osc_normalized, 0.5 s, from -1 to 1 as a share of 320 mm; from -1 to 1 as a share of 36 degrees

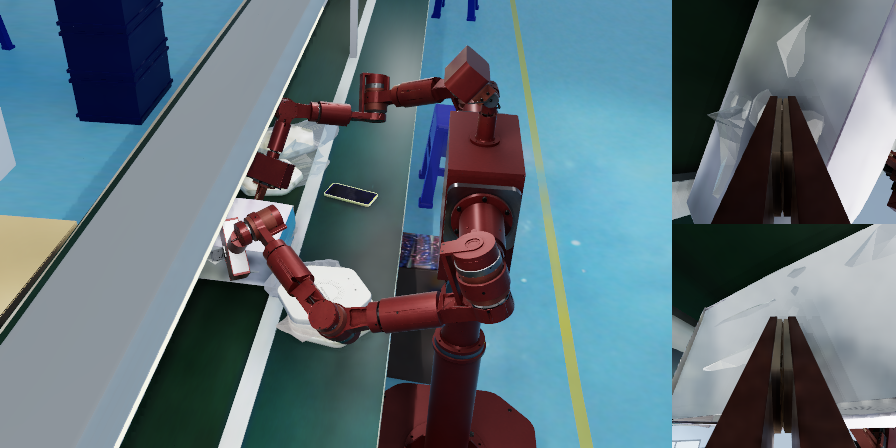R 603 -240 112, 25 48 -84, -88 47 0, 0. L 613 36 121, 33 -61 -72, 33 -64 69, 0. Camera 122 1552 1300, 11 -82 -56, -99 -14 0

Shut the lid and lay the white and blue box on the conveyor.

[0.089, 0.022, -0.005, 0.008, -0.015, -0.083, 1.00, 0.088, 0.022, -0.003, -0.002, 0.000, 0.087, 1.00]
